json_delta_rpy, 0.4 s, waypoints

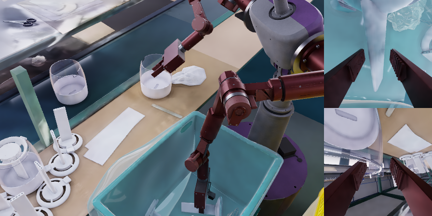R 467 -202 164, 70 -16 -69, 33 93 12, 40. L 397 275 -252, 2 27 -96, 53 81 24, 43. Camera 751 803 950, -22 -68 -70, -95 30 0

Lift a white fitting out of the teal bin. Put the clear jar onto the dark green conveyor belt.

{"right": {"position": {"x": 4.8, "y": -1.1, "z": -3.0}, "rotation": {"roll": -0.1, "pitch": -0.2, "yaw": 0.0}, "grip": 0.26}, "left": {"position": {"x": -0.5, "y": 2.2, "z": -4.9}, "rotation": {"roll": 0.0, "pitch": 0.0, "yaw": -0.1}, "grip": 0.25}}
